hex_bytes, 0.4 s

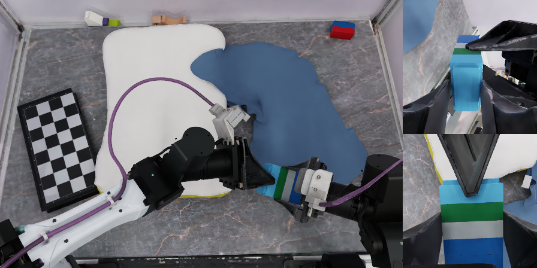R 156 672 131, -85 39 36, 29 -22 93, 63. L 121 667 146, 93 33 17, 37 -87 -31, 31. Camera 884, -1 94 34, 100 1 0

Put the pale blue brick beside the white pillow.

7EE80D8017F67F080ABB08707F062B81C7DF80CFFF
